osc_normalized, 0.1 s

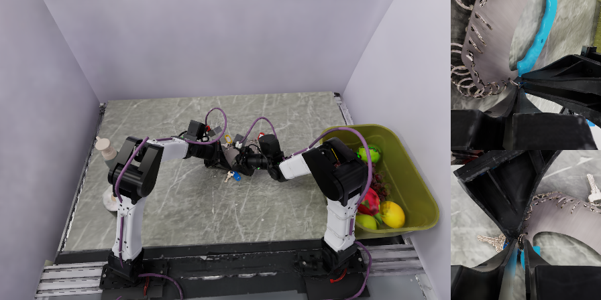R 361 -30 33, 35 82 -44, 92 -40 -2, 9. L 365 -6 30, 9 -78 -62, -19 -63 75, 2. Camera -141 19 881, 57 -2 -82, -6 -100 -2

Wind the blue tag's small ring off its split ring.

[0.005, -0.001, 0.003, 0.000, 0.000, 0.000, 0.79, 0.008, -0.001, 0.005, 0.000, 0.000, 0.000, 1.00]
